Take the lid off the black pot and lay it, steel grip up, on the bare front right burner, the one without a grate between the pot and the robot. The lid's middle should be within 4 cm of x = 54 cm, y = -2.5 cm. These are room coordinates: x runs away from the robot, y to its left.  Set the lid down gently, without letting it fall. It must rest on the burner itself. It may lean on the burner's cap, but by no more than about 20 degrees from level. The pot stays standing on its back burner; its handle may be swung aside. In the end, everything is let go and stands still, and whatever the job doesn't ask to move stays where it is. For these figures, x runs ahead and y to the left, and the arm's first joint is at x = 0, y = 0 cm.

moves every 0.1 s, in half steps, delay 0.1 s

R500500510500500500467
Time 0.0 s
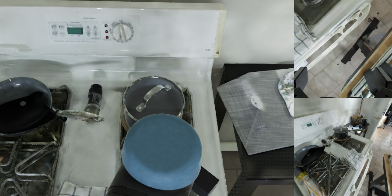C553 R505647289498600500575501434085

R500500520501500498467
R499500549502502497469
R498502570502502497485
R496504604505502494500
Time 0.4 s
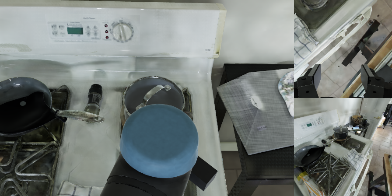C553 R505647296500600501574501433051

R497506622508502493500
R494506640510504490500
R496508644511506488500
R494510647512506487500
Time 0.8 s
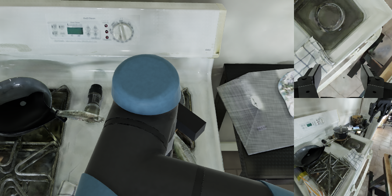C553 R504647317505600506573501432052

R495512645512506487500
R495514645512506487500
R495518645513506485500
R497522646512506487500
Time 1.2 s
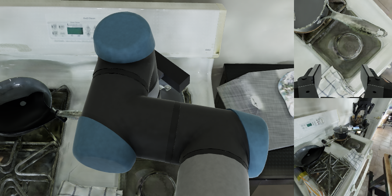C553 R503649347515598515570500429052

R497524646512506487500
R500528642508506489500
R499532636508504489500
R502534613505502494500
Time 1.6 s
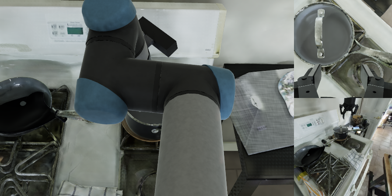C553 R503653373523595521568500426052

R503534591504502495500
R505526558
R502520538
R501512516
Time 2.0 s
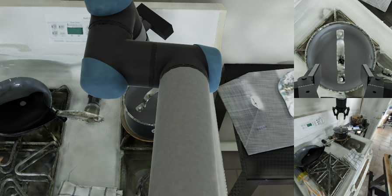C553 R504657386525594523567500426052

R500508507
R500506500
R500506500
R500506497
R500506497
R500504497
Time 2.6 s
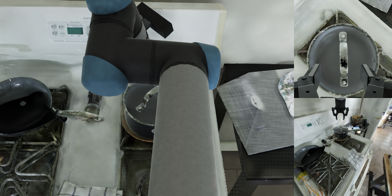C553 R504658387525594523567500426052

R500502500
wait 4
R504514501
R508526503
R517558507500496500500
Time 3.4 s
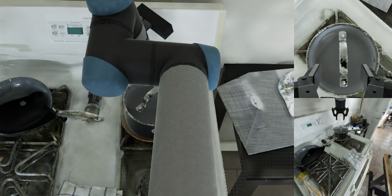C553 R504660387525594522567500426052

R525578513500494500500
R527584515500494500500
R522568514
R515548511
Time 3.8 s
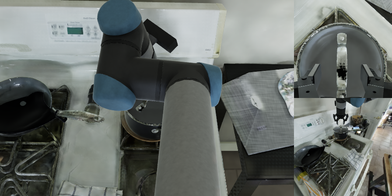C553 R508673390525594523569500428052

R511538508
R506522505
R504512501
hold
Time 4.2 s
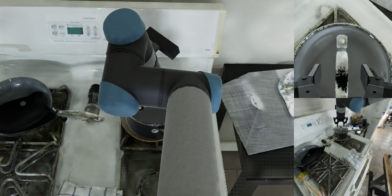C553 R509678391525594523569500428052

hold
R500500500500500500460
R500500500500500500460
R500500500500500500460
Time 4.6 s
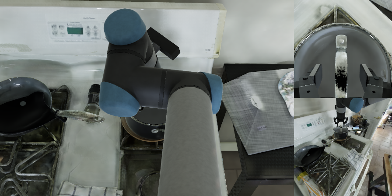C553 R509678391525594523569500428034

R500500500500500500466
R500500500500500500481
R500500500500500500485
R500500500500500500485
